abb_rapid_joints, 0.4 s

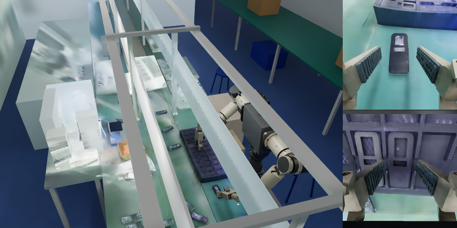R joints 156 -104 48 71 34 -121 50, 406 -238 71, 2 0 -100, -6 100 0, 50. L joints -112 -101 84 -112 -43 116 64, 384 247 70, 8 -76 -64, -99 -11 1, 56. Camera 1052 1438 1777, -19 -77 -60, -97 24 0
T_ROB_R: MoveAbsJ [155.5,-104.2,47.8,70.9,34.1,-121.1,50.4], vmax, fine, tool0;
T_ROB_R: g_MoveTo 50.5;
T_ROB_L: MoveAbsJ [-111.8,-100.8,83.9,-111.7,-43.1,116.3,63.5], vmax, fine, tool0;
T_ROB_L: g_MoveTo 56.4;

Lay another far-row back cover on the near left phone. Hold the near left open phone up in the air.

T_ROB_R: MoveAbsJ [155.4,-104.2,48.2,70.6,33.6,-120.9,51.9], vmax, fine, tool0;
T_ROB_R: g_MoveTo 51.4;
T_ROB_L: MoveAbsJ [-112.0,-100.8,83.9,-112.1,-43.2,116.7,63.1], vmax, fine, tool0;
T_ROB_L: g_MoveTo 57.0;
